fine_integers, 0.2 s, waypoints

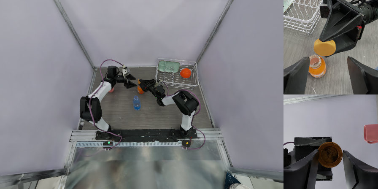R 383 34 213, 77 63 9, -5 20 -98, 39. L 370 81 236, 15 -97 -20, -99 -15 1, 62. Camera -169 17 958, 50 1 -87, -1 -100 -2
38316,3423,21276,-12900,7745,-5664,3889,37049,8088,23649,14833,-12611,11973,6201

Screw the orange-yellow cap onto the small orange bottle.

38316,3423,21276,-12888,7738,-5667,0,37921,6991,22741,15287,-12512,11867,6172
